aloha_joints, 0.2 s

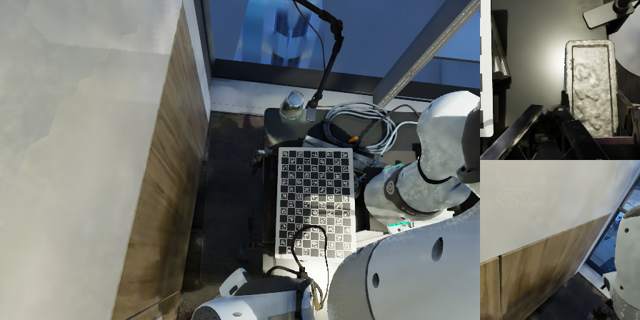R joints 43 21 -5 -137 25 131 19, 267 280 58, -47 -1 -88, 1 100 -1, 47. Camera 391 173 838, 2 -30 -95, -100 -8 0
[0.756, 0.374, -0.087, -2.388, 0.430, 2.287, 0.324, 0.54]

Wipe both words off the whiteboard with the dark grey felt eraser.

[0.737, 0.445, -0.058, -2.399, 0.474, 2.344, 0.260, 0.07]
